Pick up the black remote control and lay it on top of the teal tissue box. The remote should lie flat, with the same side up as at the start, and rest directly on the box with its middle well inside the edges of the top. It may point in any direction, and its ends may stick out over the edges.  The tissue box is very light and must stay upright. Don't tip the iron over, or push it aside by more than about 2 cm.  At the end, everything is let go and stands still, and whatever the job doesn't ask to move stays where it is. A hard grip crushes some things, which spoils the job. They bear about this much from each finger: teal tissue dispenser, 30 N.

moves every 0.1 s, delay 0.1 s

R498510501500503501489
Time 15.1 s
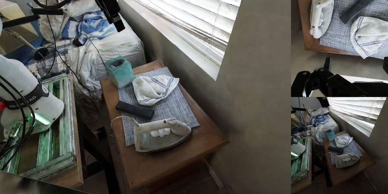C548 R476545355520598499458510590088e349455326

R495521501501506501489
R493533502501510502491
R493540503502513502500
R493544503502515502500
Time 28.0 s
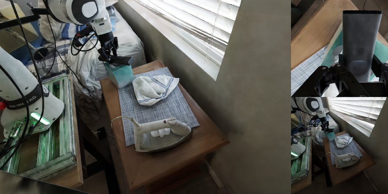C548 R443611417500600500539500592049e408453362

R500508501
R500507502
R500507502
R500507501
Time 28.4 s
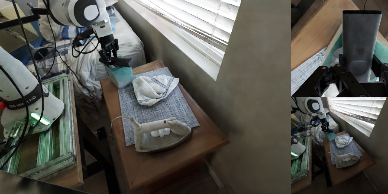C548 R443613417500600500539500592049e410454363

R500507501
R500508501
R500500500
hold
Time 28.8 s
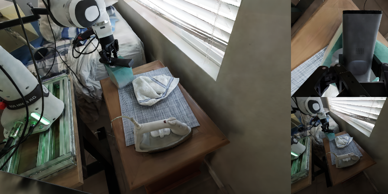C548 R443614417500600500539500592049e410454364

hold
hold
R500500500500500500526
R500500500500500500526
R500500500500500500526
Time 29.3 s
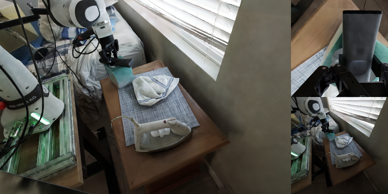C548 R443614417500600500539500592051e410454364

R500500500500500500520
R500500499500500500511
hold
hold
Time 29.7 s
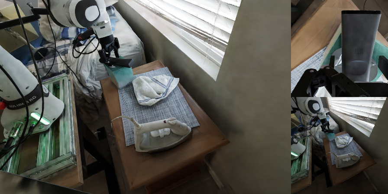C548 R443614418500600500539500592074e410454364

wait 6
R499492500
R499483500
R499466500
R499451498
R499439495
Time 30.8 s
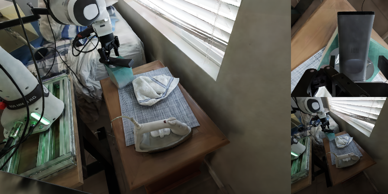C548 R443612419500600501540499591074e409454363

R498433492498498499500
R496449491498498499500
R495467490
R493484490
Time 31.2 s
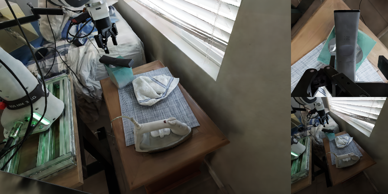C548 R445597420500600502541499591074e396448355

R492494491
R492498492498498502500
R493497494
R495496496
